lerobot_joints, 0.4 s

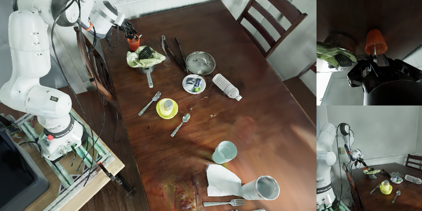R joints 30 35 -6 -107 -64 147 118, 658 220 104, 52 -36 -78, 58 82 1, 44. Camera 47 -571 1066, 33 32 -89, 71 -70 2
{"j1.pos": 30.2, "j2.pos": 35.1, "j3.pos": -5.8, "j4.pos": -107.1, "j5.pos": -64.5, "j6.pos": 146.8, "j7.pos": 117.6, "grip.pos": 50}

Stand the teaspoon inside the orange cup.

{"j1.pos": 24.5, "j2.pos": 23.4, "j3.pos": 1.4, "j4.pos": -112.2, "j5.pos": -47.4, "j6.pos": 142.8, "j7.pos": 99.1, "grip.pos": 51}
